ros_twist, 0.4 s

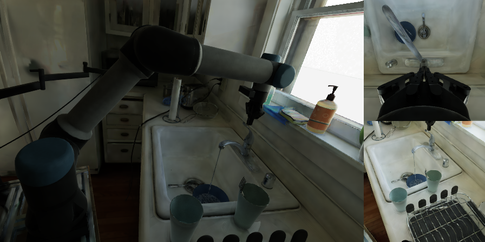R 780 16 212, 0 0 -100, 34 94 0, 1. Camera 82 -461 525, 50 76 -42, 86 -49 14

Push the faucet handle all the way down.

twist: {linear: {x: -0.017, y: 0.006, z: -0.011}, angular: {x: 0.00, y: 0.00, z: 0.00}}
gripper: {position: 0.000}
